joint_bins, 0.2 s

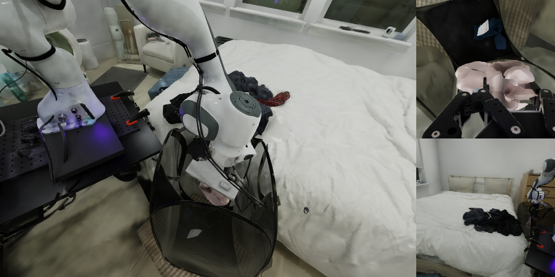R joints -53 42 -10 -111 9 147 -94, 254 -526 122, -8 6 -99, -40 91 9, 53. Camera 49 -698 638, 47 49 -74, 79 -61 9

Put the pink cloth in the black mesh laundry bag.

126 137 130 133 128 131 128 42
